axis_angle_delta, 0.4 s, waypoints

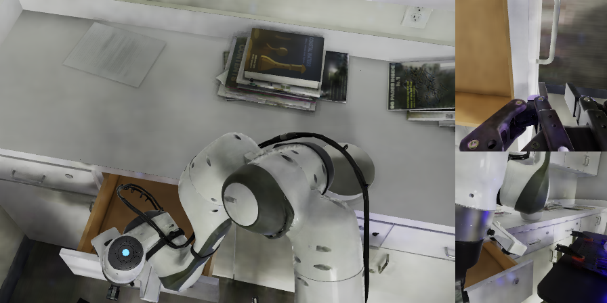R 313 440 -33, 20 21 -96, -95 27 -14, 27. Camera -140 191 1239, 54 -4 -84, -8 -100 0

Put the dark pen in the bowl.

position: 10.0 -12.8 8.8; rotation: -0.43 0.37 0.82 13.5; gripper: 4.0
